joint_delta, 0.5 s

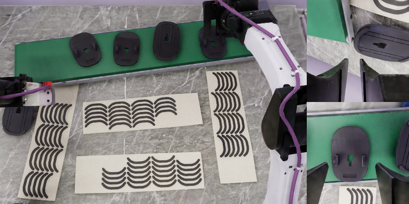R joints 10 130 113 -32 2 2, 570 -209 108, 66 8 -74, 13 -99 1, 79. L joints 9 85 59 -39 9 95, 344 368 101, 43 -10 -90, -90 -7 -42, 20. Camera 2 -5 863, 39 -1 -92, 3 -100 2

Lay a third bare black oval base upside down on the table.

R500500500500500500499 L568414401587607286554
